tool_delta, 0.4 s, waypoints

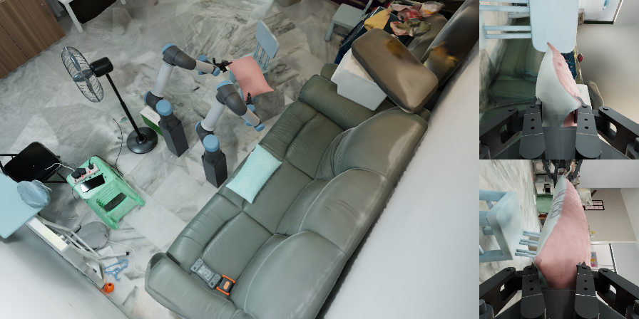R 70 2221 1743, -1 0 100, 0 -100 0, 30. L -84 2212 2067, 97 -1 22, -1 -100 0, 30. Camera 2771, 0 89 45, 100 0 0

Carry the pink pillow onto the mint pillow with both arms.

R455535350500480500470 L351532574501480500470
